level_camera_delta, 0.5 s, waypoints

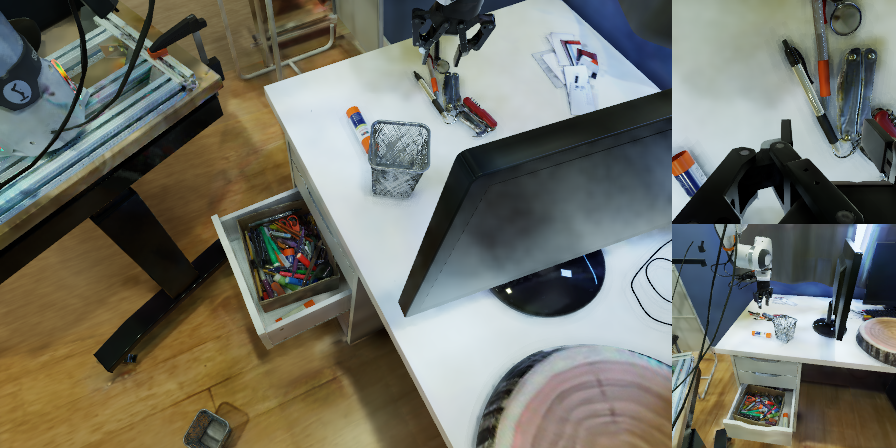R 196 568 644, -2 100 5, 100 3 -7, 55. Camera 666, 0 89 46, 100 0 0

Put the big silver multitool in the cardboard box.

R548507522494505498499
